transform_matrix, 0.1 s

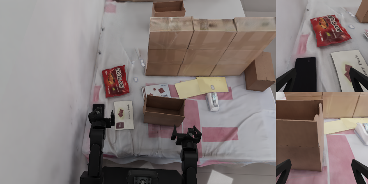R 372 -221 135, 94 2 -34, 1 -100 -2, 99. L 444 218 117, 88 0 -48, 0 -100 0, 90. Camera 69 13 1188, 43 2 -90, 5 -100 0
right matrix: 0.341 0.007 0.940 0.372 -0.021 -1.000 0.015 -0.221 0.940 -0.025 -0.340 0.135; gripper: 0.099
left matrix: 0.476 -0.004 0.879 0.444 0.001 -1.000 -0.005 0.218 0.879 0.003 -0.476 0.117; gripper: 0.090

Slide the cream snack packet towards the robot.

left matrix: 0.599 -0.045 0.799 0.460 -0.014 -0.999 -0.046 0.173 0.800 0.016 -0.599 0.087; gripper: 0.067
